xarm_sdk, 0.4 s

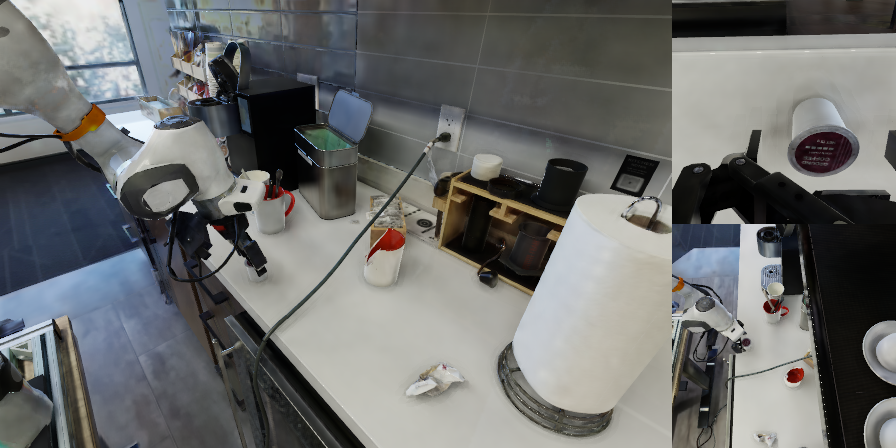R 476 2 44, 25 0 -97, -1 100 0, 88. Camera 249 -579 530, 53 66 -54, 78 -62 0
arm.set_servo_cartesian([475.7, 2.1, 44.2, -179.9, 14.4, -179.2])
arm.set_gripper_position(850)

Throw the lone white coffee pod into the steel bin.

arm.set_servo_cartesian([483.8, 1.1, 34.8, -179.8, 13.8, -179.3])
arm.set_gripper_position(463)
